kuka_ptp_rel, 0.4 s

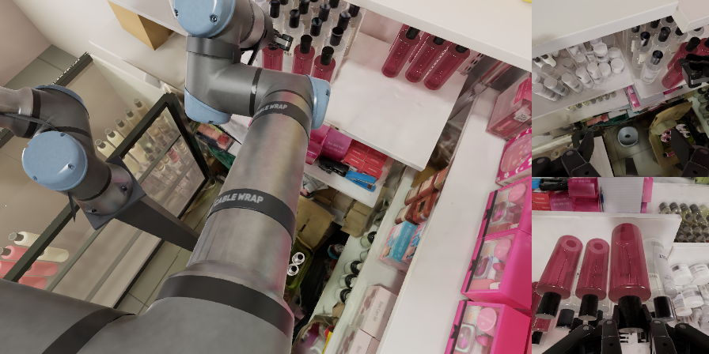R joints 127 -72 97 -158 -100 -169, 539 211 174, 64 26 -72, -37 93 0, 28. L joints 72 -126 113 -102 -82 -17, 371 365 302, 46 0 -89, 1 -100 1, 88. Camera 189 -182 645, 23 28 -93, 77 -64 0

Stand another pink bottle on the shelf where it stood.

R: PTP_REL {A1 -0.64, A2 3.03, A3 -3.48, A4 0.38, A5 0.44, A6 -0.48}
R: GRIP(0.4)
